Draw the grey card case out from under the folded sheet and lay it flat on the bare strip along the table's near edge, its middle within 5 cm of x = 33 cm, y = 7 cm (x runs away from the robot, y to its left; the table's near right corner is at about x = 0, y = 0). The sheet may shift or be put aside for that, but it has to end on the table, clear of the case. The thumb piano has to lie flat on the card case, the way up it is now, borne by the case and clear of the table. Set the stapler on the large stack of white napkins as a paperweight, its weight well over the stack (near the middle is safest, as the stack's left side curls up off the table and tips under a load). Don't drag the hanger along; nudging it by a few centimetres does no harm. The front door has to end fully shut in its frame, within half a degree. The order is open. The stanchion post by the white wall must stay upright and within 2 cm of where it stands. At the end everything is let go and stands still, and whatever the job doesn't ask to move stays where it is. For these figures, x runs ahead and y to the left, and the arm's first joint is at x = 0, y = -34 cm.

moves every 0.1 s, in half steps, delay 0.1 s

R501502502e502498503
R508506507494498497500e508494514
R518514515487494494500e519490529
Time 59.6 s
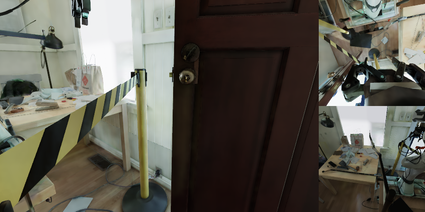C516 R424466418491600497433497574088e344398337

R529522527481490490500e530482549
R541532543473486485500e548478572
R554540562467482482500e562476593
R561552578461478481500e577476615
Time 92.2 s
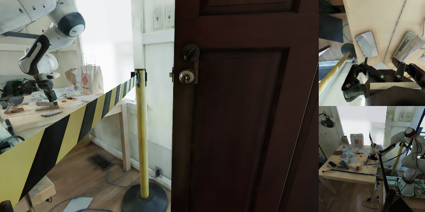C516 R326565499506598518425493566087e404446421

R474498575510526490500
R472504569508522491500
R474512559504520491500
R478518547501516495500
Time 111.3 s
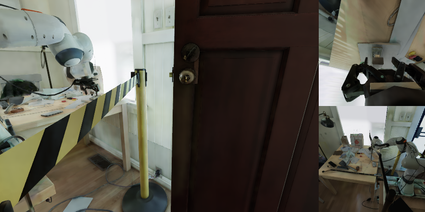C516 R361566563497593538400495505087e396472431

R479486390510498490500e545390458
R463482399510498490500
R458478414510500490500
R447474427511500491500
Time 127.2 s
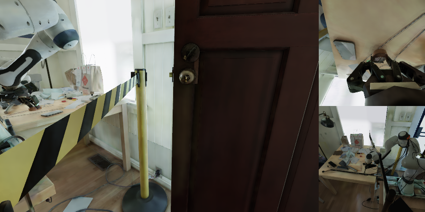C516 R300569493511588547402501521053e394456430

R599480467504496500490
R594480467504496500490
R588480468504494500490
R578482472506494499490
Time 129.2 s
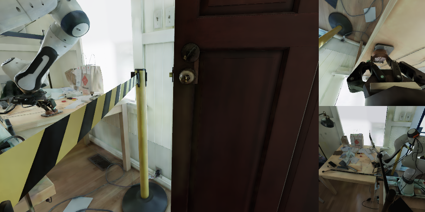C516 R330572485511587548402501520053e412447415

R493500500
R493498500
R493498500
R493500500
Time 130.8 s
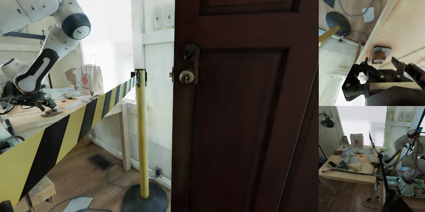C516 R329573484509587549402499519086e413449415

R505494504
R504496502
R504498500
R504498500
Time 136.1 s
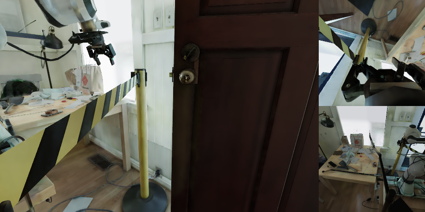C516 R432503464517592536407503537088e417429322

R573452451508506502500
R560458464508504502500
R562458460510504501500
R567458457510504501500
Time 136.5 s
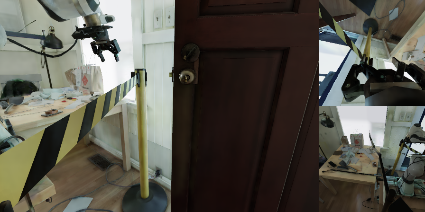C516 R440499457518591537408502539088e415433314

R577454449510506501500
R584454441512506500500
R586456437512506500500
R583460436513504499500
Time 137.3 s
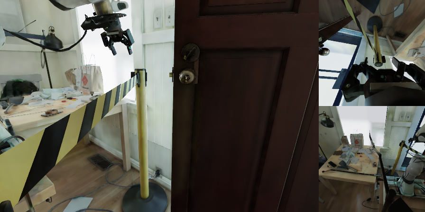C516 R461491441521589541409502542088e409443301

R583476432515502498500
R582482430515500498500
R584488429515500498500
R584494429517500497500
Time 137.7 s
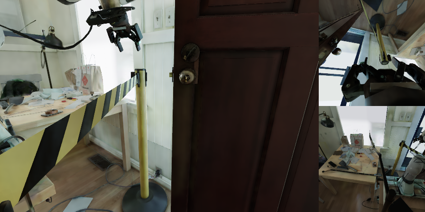C516 R472487430522586545409501542088e405450294

R586498428517498497500
R564500447515500498500e482540476
R564502447515500498500e480536477
R567504443515498498500
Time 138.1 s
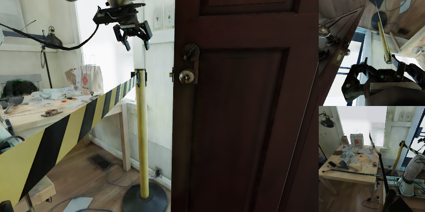C516 R481487421523584549409500541088e402456290

R576504436518498495500
R565502449516500496500
R564504447519498496500e477522483
R567506443519498496500e477520483
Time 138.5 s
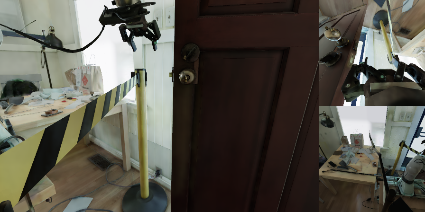C516 R488488413523582553408500540088e399459288

R577510433519498494500
R566508442515500494500
R566508442518500495500e484516488
R568510441518498495500e488516491
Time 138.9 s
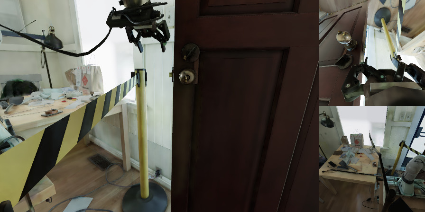C516 R496489405523578558407500537088e397461286

R576512431518498495500
R566512442515500494500
R568512441515500494500
R569512440517498493500e498516497
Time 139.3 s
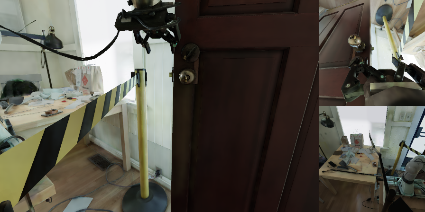C516 R504491397523575562406499535088e395463285

R573514435518498495500e499512498
R566514442515500494500
R562516444513502495500
R555514450510502494500
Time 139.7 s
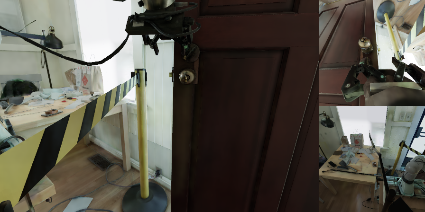C516 R511492389522570567405499533088e395465285

R550514458511502496500e503496501
R545514463511502496500e504492502
R541516467507502496500
R539516468502504496500
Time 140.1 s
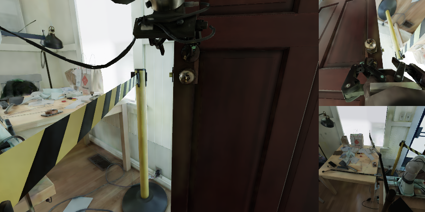C516 R516492384523566572405499531088e395466285

R536514470502504496500
R535514473
R534516474e507474508
R534518476e507472508
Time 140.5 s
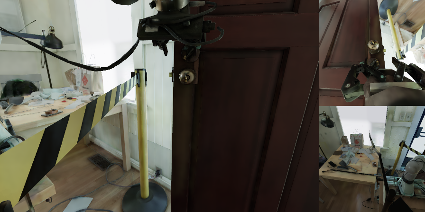C516 R518492382523565573405499531088e395466285

R531518478500504500500
R529518481
R525516483
R524516486
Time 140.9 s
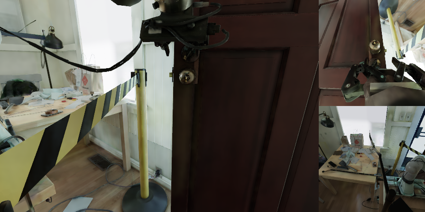C516 R520492380522564574405499530088e396465285

R523516487
R522516485
R518514487
R512510493
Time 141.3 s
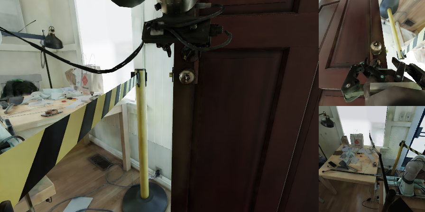C516 R522494379524564573405499532088e396464285

R507504496
hold
hold
hold
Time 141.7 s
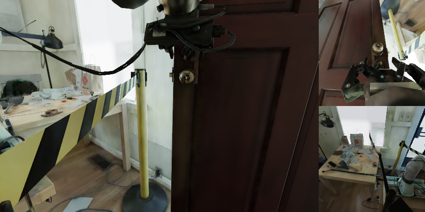C516 R523494378524565572405499532088e397463286

hold
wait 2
R500526509
R503552517
R505570525
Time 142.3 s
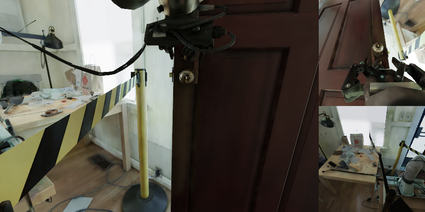C516 R523496379524565572405499532088e397463286

R506578531
R508568539
R511554547e526514513
R510538545e523508512
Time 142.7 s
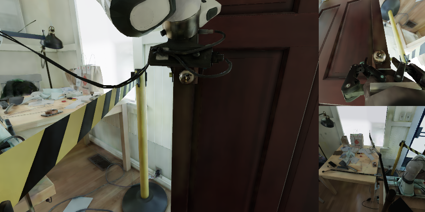C516 R524507382524565572406498533088e400465287

R507528540
R503518526
R502510515
R500504507
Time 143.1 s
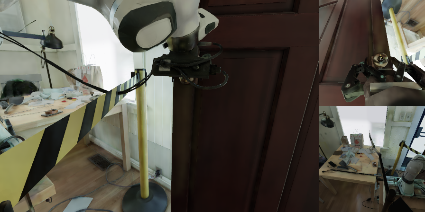C516 R526512388524564573405498532088e403466289

R500502504e502490503
R500502504498498497460e501490502
R499502505499498498460
R497502506497498499460
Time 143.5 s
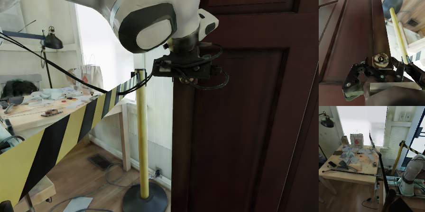C516 R526512387525564573405499532080e403465289

R497502506500500500460
R497500506500500500460
R498500504500500500460
R496498500500500500460
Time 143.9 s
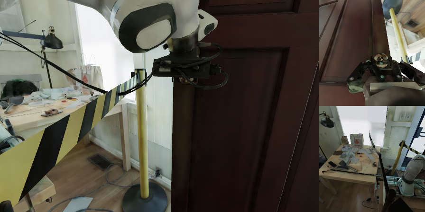C516 R526512388524564573405500532054e403464289

R496498500500500500460
R496498500500500500460
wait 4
R498498508
R499498519500502500490
R501498538502506499490
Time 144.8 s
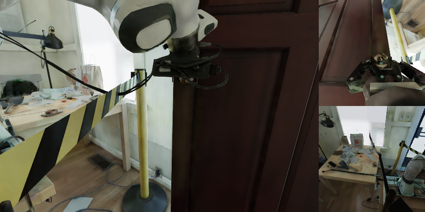C516 R526512388524564573405500532054e403464289

R504500555502508499490
R507498581503510501490
R512498601504512502490
R515498616505514504490
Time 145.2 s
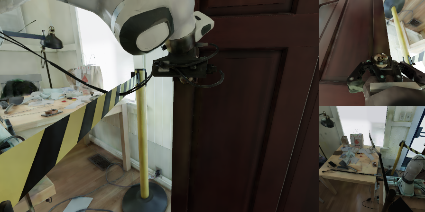C516 R526512393527564572406502534054e405462291

R519498623505514501490
R519500609504512502490
R518500605503512501490
R521500601502510499490
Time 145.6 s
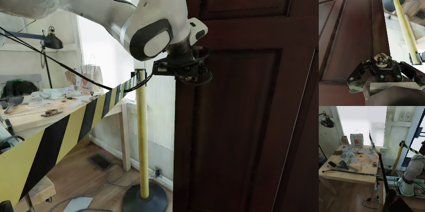C516 R529512408532562572409500541054e413459297

R518500589500508500490
R522500591500508500490
R525500596499508498490
R525500592499508498490
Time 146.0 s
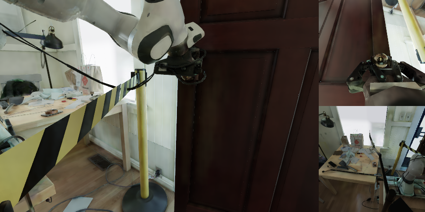C516 R532512420536561571411499546054e419456305

R529500599499508498490e553494573
R533500606501508497490e556498581
R530500598501508497490
R536500604502508496490
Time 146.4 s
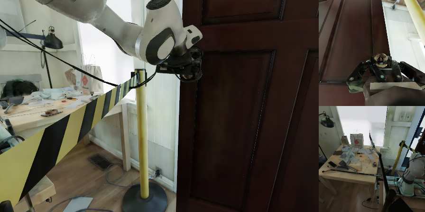C516 R536512431540561569414498551054e425453314

R538500607500508496490
R535500598500508496490
R540500602500508496490
R543500604500508496490e543514600
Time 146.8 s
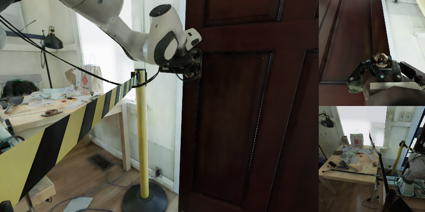C516 R540512442544560567417498556054e431451325

R540500595500508496490
R545500599501508495490
R549500601503508494490
R544500593503508494490
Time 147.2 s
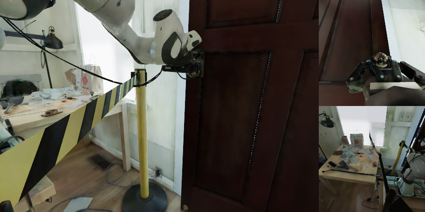C516 R546512455547560565420498560054e436451339

R546502593503508494490
R549502594503508494490
R537502573503506494490
R538502570503506494490
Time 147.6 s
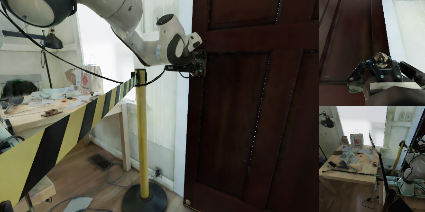C516 R551512464551560562423499564054e438453349

R537502569503504494490
R530502557504502495490
R532502556504502495490
R531502554504504495490
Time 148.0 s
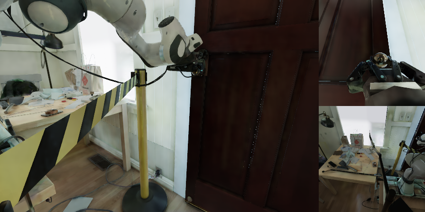C516 R555512471553559561425500566055e439455357

R529502550504504495490
R528502549504504495490
R526504545
R524504542
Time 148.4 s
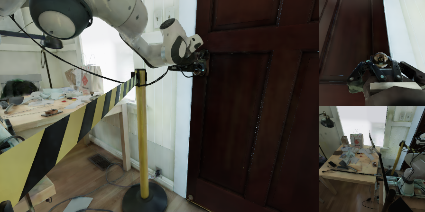C516 R557512474555558560426500567055e440458362

R521504536
R520504535
R520504535502502496490
R520504535
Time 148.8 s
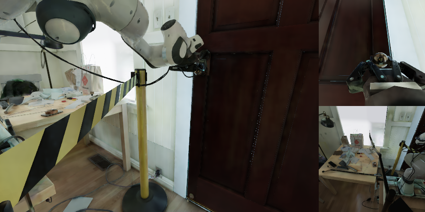C516 R559512477555558560427500568055e440460365

R517504530
R513504527
R510504522
R509504520
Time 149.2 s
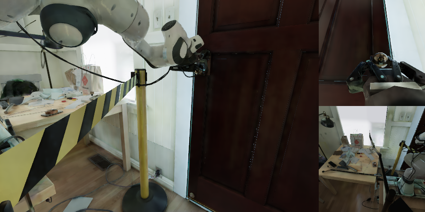C516 R560512478556558560427500568055e440461367

R508504518
R508504518
R507504517
R505504513
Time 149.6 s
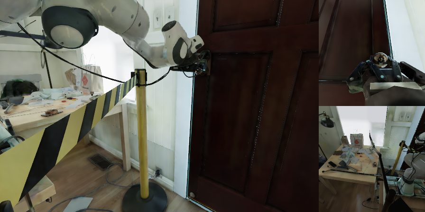C516 R560512479556557560427500569055e440462368

R503504510
R500504507
R499504505
R497504502
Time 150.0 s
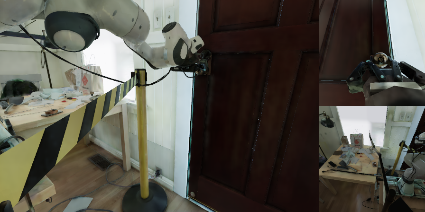C516 R561511481557556560427500569055e440464369

R497504502
R496504500
R496504500
R496504500
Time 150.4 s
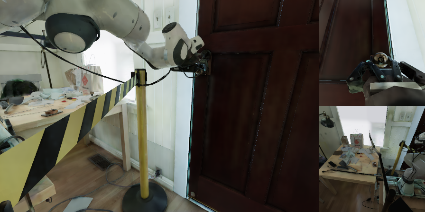C516 R561511481557556560427500569055e440464369

R497504502
R499504505
R501504506
R502504508
R503504510
R504504511
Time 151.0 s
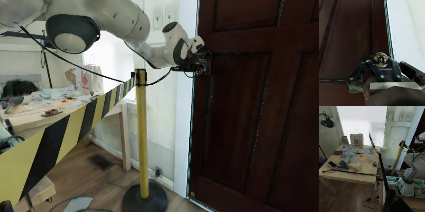C516 R562512481557556560427501568055e440465370

R505504513
R505504513
R508504514
R508504514
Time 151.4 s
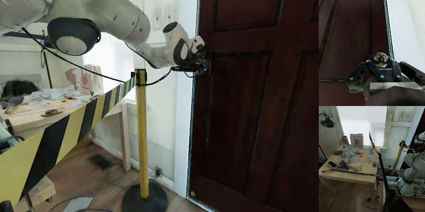C516 R562511482557556560427501568055e440466371

R508504514
R507504512
R507504512
R507504512
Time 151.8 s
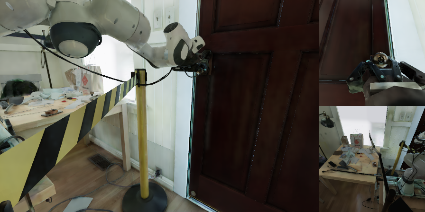C516 R563511483557556560427501568055e440467373

R507506512
R507506512
R507506512
R507506512
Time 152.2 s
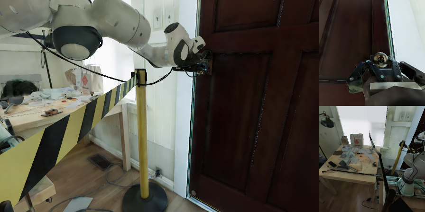C516 R564511484557556560427501568055e440469374

R507506512
R500500500500500500490
hold
hold
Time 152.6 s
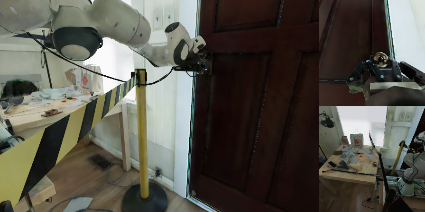C516 R564511484556557560426502568055e440469374

hold
R500500500500500500533
R500500500500500500533
R500500500500500500533
R500512496499502505526
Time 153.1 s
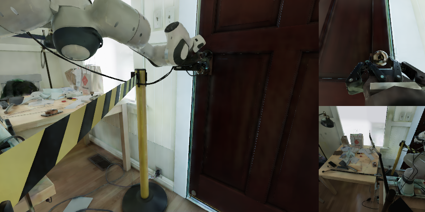C516 R564509485557555561426503567066e440469375

R500522491499504505518
R500526488497504506509
R500524488496502505500
R498518492
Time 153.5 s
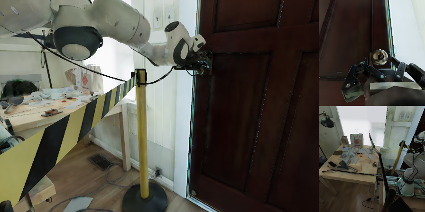C516 R564510485557555561426503567088e440468375

R498510497
R496506498
R497502499
hold
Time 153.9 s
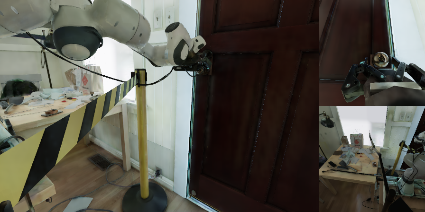C516 R564511484556557560426502567088e440469375

hold
hold
R480482481
R465466463
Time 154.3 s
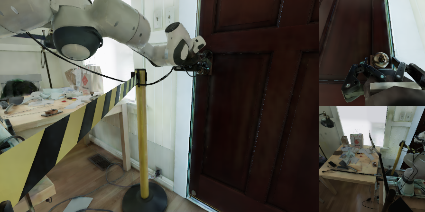C516 R564511484556557560426502567088e440468374

R447446443
R436434424
R431440424
R431450431
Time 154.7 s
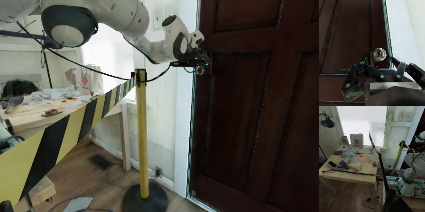C516 R560504478557556561427500568088e440459366

R445470456
R458484475
R471490494
R480488502
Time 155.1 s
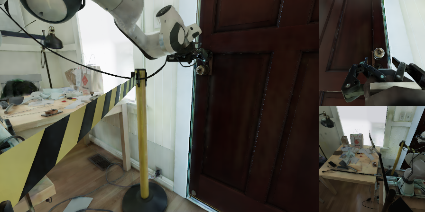C516 R554501471556558559427500568088e438449357

R487484505501498495500
R493480504503498494500
R497482502e499496494
R497488499
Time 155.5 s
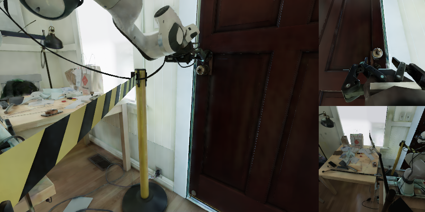C516 R552501471556557560426501568088e437448356

R500494500
R498496501
R499498503
R499498503
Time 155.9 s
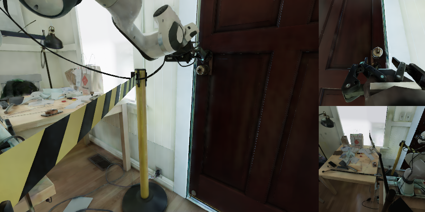C516 R552500471557557560426502568088e437447356

hold
hold
hold
hold
R501504502
